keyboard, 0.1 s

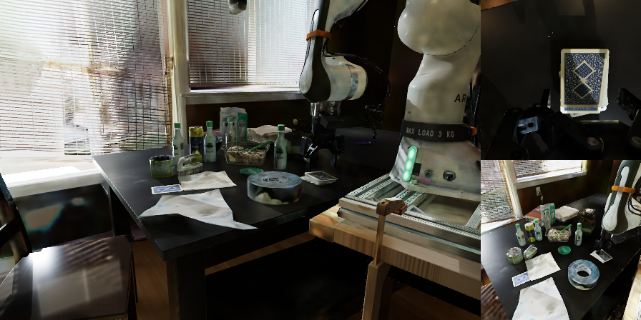R 260 262 933, 0 100 2, -94 1 -33, 87. Camera 309, 0 24 97, 100 0 0

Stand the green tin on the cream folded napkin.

> a14 r4 w2 q3
